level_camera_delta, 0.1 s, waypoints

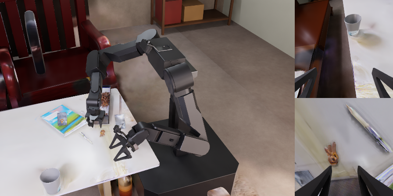R -291 1158 1409, 1 100 0, -99 1 13, 45. L -154 1031 1058, -78 53 -33, -30 15 94, 99. Base. Camera 1214, 0 56 83, 100 0 0

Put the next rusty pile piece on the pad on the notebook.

R519509497498501490501 L499500501500500500500 B500500500
